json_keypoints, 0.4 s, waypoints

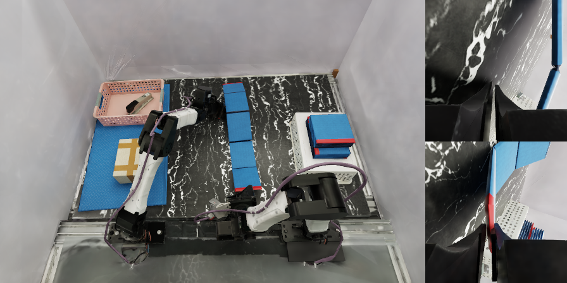R 143 -97 53, 91 8 -40, 40 5 91, 8. L 552 -41 10, 59 -57 -57, 44 -37 82, 0. Camera -200 -12 960, 52 4 -85, 0 -100 -5
{"right": {"points": [33.4, -105.7, 101.9, 137.2, -97.4, 40.7, 148.4, -95.8, 66.2]}, "left": {"points": [481.2, 27.5, 78.3, 556.4, -44.6, 17.9, 547.7, -37.2, 1.5]}}

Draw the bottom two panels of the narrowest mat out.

{"right": {"points": [30.7, -112.3, 94.8, 136.9, -103.2, 38.9, 144.6, -102.0, 57.3]}, "left": {"points": [507.6, 57.1, 110.6, 590.4, -13.8, 59.3, 582.7, -7.4, 42.0]}}
